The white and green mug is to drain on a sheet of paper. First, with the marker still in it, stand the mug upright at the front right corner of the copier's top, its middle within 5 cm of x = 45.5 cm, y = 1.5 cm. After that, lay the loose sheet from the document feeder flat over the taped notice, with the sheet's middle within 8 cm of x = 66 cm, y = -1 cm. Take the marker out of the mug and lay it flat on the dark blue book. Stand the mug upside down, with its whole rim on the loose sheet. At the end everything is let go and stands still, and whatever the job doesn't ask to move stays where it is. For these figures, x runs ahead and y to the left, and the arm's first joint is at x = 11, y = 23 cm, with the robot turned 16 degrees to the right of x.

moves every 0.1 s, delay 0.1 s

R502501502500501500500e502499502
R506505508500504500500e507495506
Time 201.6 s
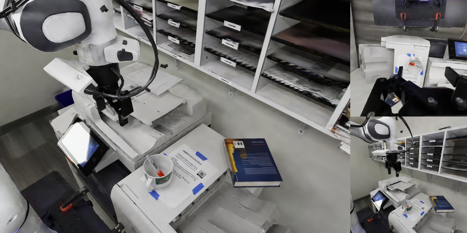C541 R461609370500600496425502566087e375540288

R513511516500509500500e515489514
R522519527500515500500e525483524
R529528537500520500500e536477534
R535537546500525500500e546474544
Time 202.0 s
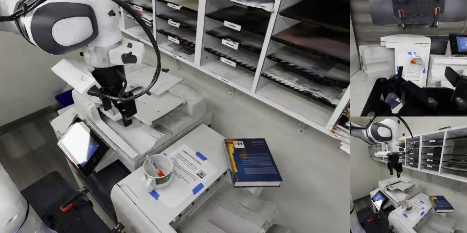C541 R464612374501600497431503572087e378538292

R538547553500529500500e555474553
R539556558500532501500e562477561
R539565560500535501500e566482567
R537572560501536502500e569489572
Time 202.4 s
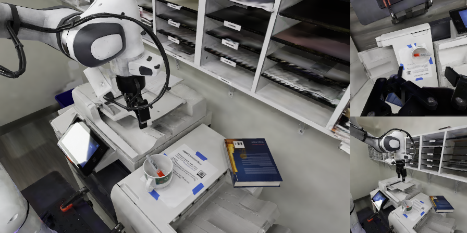C541 R475626387502600498454503589087e391532305

R534579558501537502500e570497574
R530584554501537502500e568506574
R526586549501536501500e565513572
R521585543501535501500e560520568
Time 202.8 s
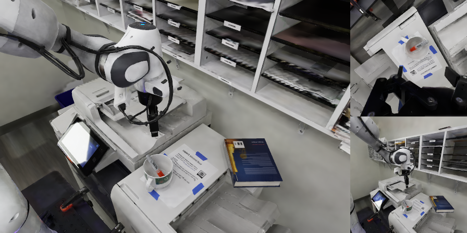C541 R484649402501600499489501599087e409530325

R516581536501533501500e554524562
R512573530501529501500e546526554
R509563524501525501500e538525546
R506549519501520501500e528522536
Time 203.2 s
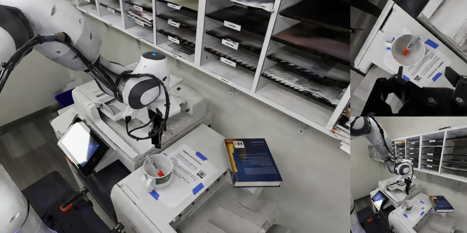C541 R488673411501600499520501598087e424536342

R504533514501515501500e519516524
R503516510501509500500e510509514
R503505507501506500500
R501499506501503500500
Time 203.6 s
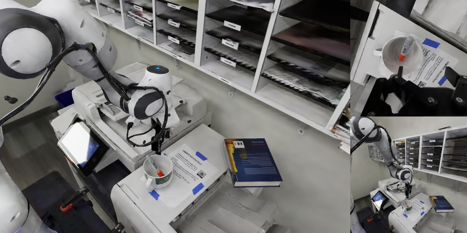C541 R489684414500600499533501594087e430540350

R500498504
R499498503
R498499503
R498499502
